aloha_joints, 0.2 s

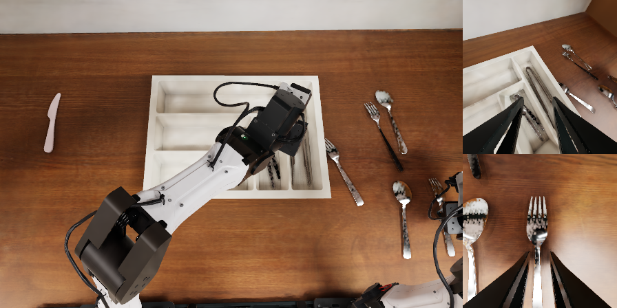R joints -56 100 50 -29 -18 -57, 219 -484 14, 35 1 -94, 3 -100 0, 31. L joints -45 108 82 -16 -5 -13, 391 -108 151, 56 -45 -69, -52 -84 13, 45. Camera 30 35 886, 37 -2 -93, -2 -100 1
[-0.778, 1.884, 1.427, -0.275, -0.080, -0.220, 0.48, -0.982, 1.745, 0.881, -0.515, -0.309, -0.992, 0.33]

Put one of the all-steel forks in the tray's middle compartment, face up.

[-0.688, 1.685, 1.055, 0.033, 0.193, 0.225, 0.53, -0.976, 1.741, 0.858, -0.508, -0.300, -0.999, 0.34]
